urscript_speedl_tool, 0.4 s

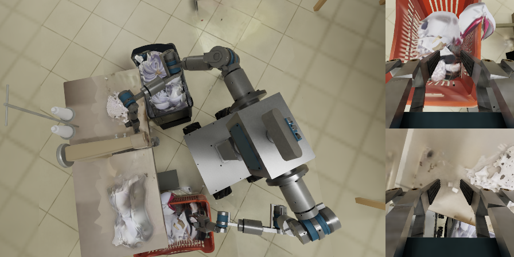R -395 1361 217, -26 95 -16, -51 0 86, 47. L -9 1498 -393, -47 88 -8, -16 1 99, 46. Base. Camera 1394, 0 99 16, 100 0 0

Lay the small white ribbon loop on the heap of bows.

speedl(in_tool([0.002, 0.003, 0.029, -0.04, 0.00, 0.09]), a=5) # right
rq_move(123) # right
speedl(in_tool([0.000, 0.000, 0.000, 0.00, 0.00, 0.00]), a=5) # left
rq_move(124) # left
set_base([0.000, 0.000, 0.000])
